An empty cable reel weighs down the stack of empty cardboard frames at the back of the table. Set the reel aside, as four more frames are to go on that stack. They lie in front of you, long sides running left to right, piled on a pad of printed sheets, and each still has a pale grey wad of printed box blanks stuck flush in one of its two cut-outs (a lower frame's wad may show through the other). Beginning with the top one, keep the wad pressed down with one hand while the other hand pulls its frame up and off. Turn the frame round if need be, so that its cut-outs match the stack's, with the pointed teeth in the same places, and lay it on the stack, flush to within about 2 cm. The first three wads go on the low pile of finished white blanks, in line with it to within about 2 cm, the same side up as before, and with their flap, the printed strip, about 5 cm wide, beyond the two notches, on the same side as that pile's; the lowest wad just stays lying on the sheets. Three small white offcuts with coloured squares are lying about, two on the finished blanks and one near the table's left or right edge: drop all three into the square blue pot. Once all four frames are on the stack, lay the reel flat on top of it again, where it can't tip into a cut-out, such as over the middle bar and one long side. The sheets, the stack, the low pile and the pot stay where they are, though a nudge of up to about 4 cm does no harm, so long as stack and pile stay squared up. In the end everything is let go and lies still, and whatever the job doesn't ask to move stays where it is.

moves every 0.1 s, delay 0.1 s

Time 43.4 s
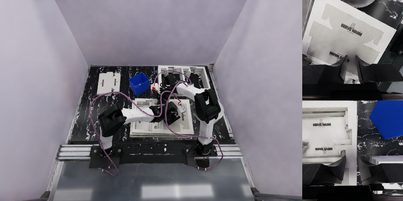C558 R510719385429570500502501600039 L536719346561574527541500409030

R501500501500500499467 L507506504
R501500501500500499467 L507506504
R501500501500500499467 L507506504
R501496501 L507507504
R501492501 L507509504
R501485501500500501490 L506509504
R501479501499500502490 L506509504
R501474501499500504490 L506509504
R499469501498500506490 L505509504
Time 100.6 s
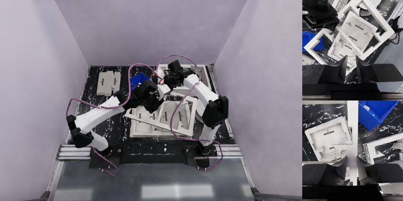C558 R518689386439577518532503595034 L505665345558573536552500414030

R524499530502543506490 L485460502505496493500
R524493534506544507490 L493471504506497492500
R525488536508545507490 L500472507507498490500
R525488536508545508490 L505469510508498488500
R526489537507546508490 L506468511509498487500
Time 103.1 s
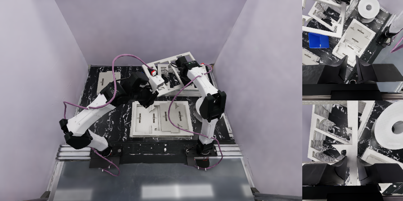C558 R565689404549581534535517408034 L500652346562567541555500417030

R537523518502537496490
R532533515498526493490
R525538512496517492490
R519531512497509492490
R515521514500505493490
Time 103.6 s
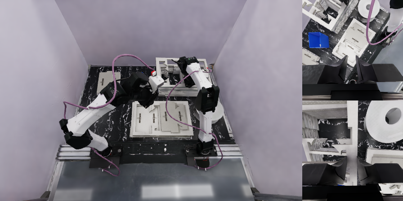C558 R572698406556582511502511401034 L500652346562567541555500417030

R514512515503504494490
R514509516504503494490
R514508516504503494490
R514508516504503494490
R514508516504503494490
R514508516504503494490
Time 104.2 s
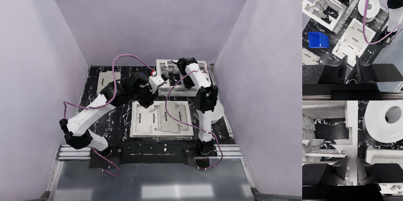C558 R573701406556582508501509400034 L500652345561568541555500417030

R513507515504503494490
R511503513504502494490
R507497511505500495490
R503493508505499497490
R501493504503499499490
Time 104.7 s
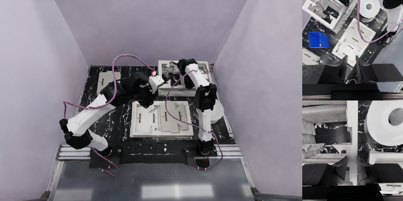C558 R576704409560579507499510401034 L500652345561568541555500417030

R499494501
R499495499
R499496498
R499497497
R499498496
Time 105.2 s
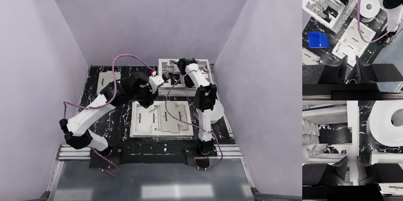C558 R576703410561579510499513401034 L500652345561568541555500417030

R499498496
R499498497
R499498497
R499498497
R499498498
R499498498
R499498498
R499498498
R499499498
R499500498
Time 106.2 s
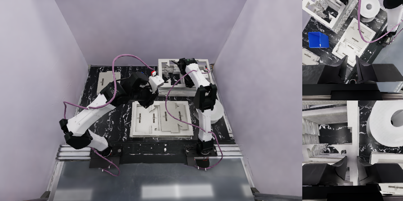C558 R576703410561579510500513401034 L500652345561568541555500417030

R499501498
R499503498
R499503499
R499503499
R499502500
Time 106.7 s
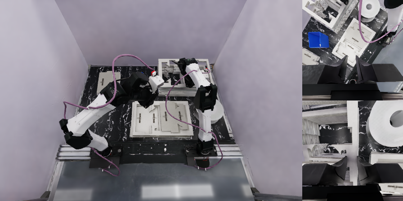C558 R576702410561579510500513401034 L500652345561568541555500417030

R499502500
R499502500
R499508500497501500490
R499513499494501500490
R499519499492501500490
R499525501491501500490
R500528502492501500490
R500527501492501500490
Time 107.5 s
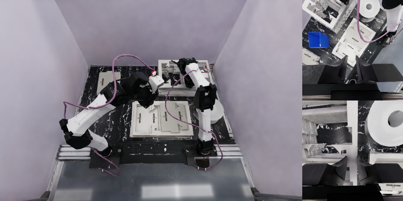C558 R576704409561579507499509400034 L500652345561568541555500417030

R501520501495501500490
R501515502496501500490
R501513503497501500490
R501513503497501499490
R501513503497501499490
R502513503497501499490
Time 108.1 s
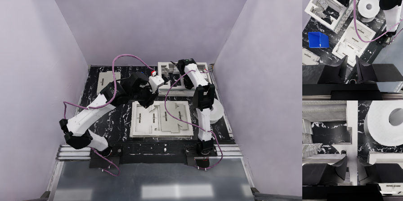C558 R576706409561579504499505400034 L500652345561568541555500417030

R502512502
R502508500
R502502500
R502501500
R502501500
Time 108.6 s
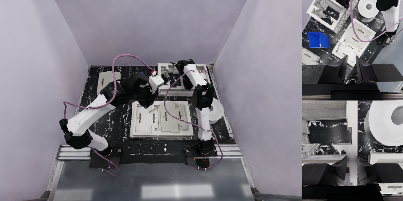C558 R576709409561579502499503400034 L500652345561568541555500417030

R502501500
R502501500
R502501500
R502501500
R502501500
R502501500
R502501500
R502501500
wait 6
R501501500500500500521
R501501500500500500522
R501501500500500500521
R499501497
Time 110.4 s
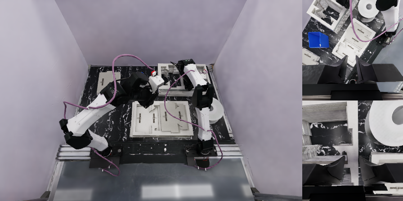C558 R577709410561579502497506400053 L500652345561568541555500417030

R495502495497497501500
R494502495496497501500
R494501495497497501500
R494493497499497501500
R495487497501498501500
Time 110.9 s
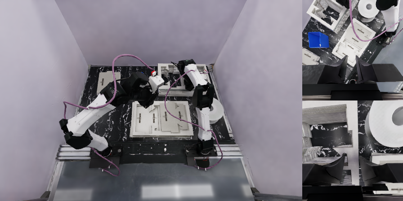C558 R578710410562578502496505400054 L500652345561568541555500417030

R496476497505498501500
R496464497509498501500
R496453494512493501506
R495444494515489502506
R493456488512473502500
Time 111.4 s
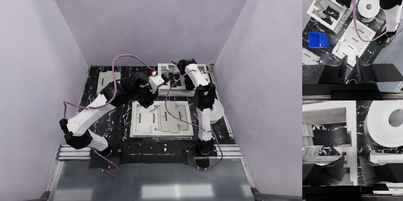C558 R578705408561579505498508400057 L500652345561568541555500417030

R491472485508459503500
R489489482504448502500
R485494490504442503500
R481496496504439504500
R478497498504436504500
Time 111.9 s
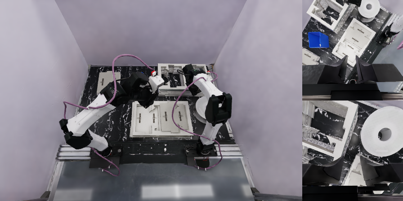C558 R577700394551580531543507410059 L500652345561568541555500417030

R479496496504436504500
R480495494505435504500
R480494492505435503500
R478494491506434503500
R477495489506433503500
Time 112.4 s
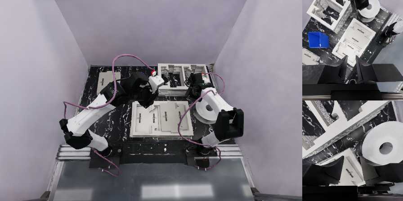C558 R574704384519585550590505457059 L500652345561568541555500417030

R477496486506433503500
R477497483507433502500
R477497481508432503500
R477497478508432503500
R478498475507432503500
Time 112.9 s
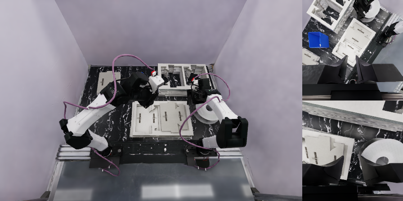C558 R571707376482586548596505527059 L500652345561568541555500417030

R478500471506433503500
R478501467506433504500
R479502466505434505500
R480503466505436506500
R481501471504443507500
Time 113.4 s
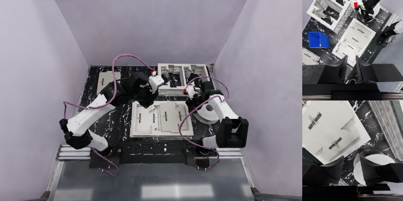C558 R567710364457587524553503585059 L500652345561568541555500417030

R482497477505450508500
R483493486506462509500
R484492491505471510500
R485491496504482510500
R485491499503489509500
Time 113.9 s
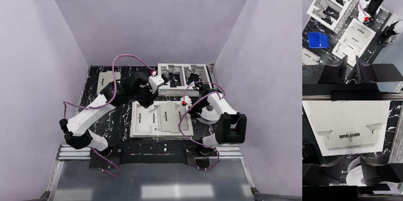C558 R566713356451587501506502600059 L500652345561568541555500417030

R485490502502494509500
R486490503502497509500
R487490503501498509500
R487490503501499509500
R487491503501499508500
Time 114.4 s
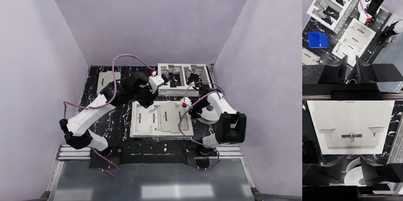C558 R565712355450587499500501600059 L500652345561568541555500417030

R489494502500499507500
R492497500500500505500
R496498500500500503500
hold
hold
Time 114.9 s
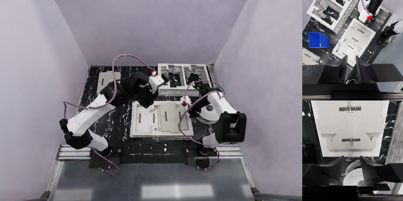C558 R562710356444583499499500600059 L500652345561568541555500417030

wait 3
R501509499
R502516499500498499500
R502524498
R503530499
R502529501
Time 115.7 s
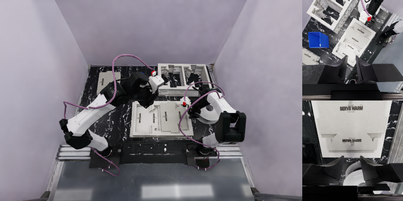C558 R562713355444583498498501600059 L500652345561568541555500417030

R502526503
R502519505
R502515504
R498511503
R495509501
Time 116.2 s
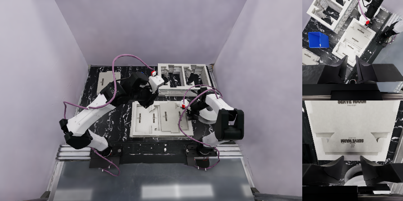C558 R562719355444583498497501600059 L500652345561568541555500417030

R485508500
R477508499
R467507499
R463505500
R460505499500503499500 L505508499499497501532
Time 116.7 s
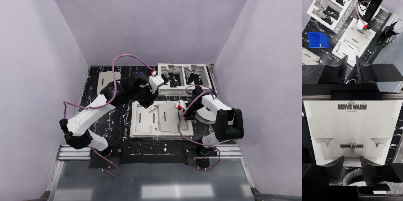C558 R555720355444583496493500600059 L500652345561568541555500417030

R459505500500504499500 L509515498499493502532
R469505501500505499500 L518530497497487503523
R477505501499506499500 L526545496495481505500
R496496503500506499500 L529558498493476507500
R509487504500505499500 L530561501493473508500
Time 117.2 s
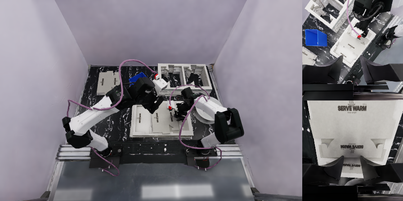C558 R542720354444583495492501600059 L505658343556569545562500422062

R529470510501511498494 L528559502494471506500
R545452517501518497494 L526556502495470505500
R559444527502530495500 L524555500495470504500
R564444530500538492500 L524555499494470505500
R560457525497539491500 L523555498494470504500
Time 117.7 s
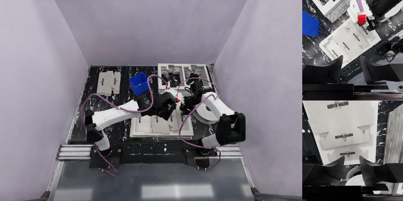C558 R553707362445583508513499599054 L518678341536578552582500442062

R554467520494538491500 L524551498494470503500
R541479512494530492500 L522547497495471503500
R531488509494523493500 L520545496495471503500
R520497504494515495500 L518545495494472504500
R514501503496510496500 L515547494494472505500
